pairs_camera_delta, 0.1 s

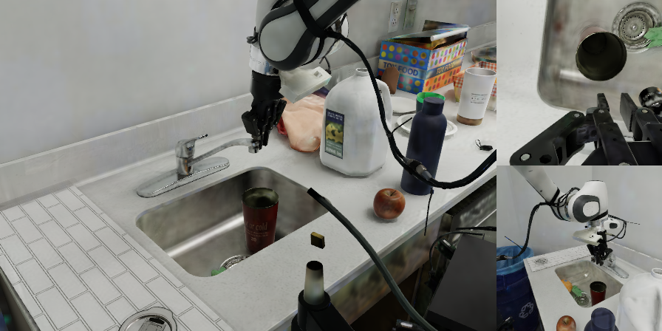R 27 -52 986, -10 83 54, -60 38 -70, 19. Camera 550, 0 -88 -47

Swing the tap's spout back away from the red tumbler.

position x=-34 y=+7 z=-36 rotation rx=-2.0 ry=+3.5 rz=-0.4 grip=+1
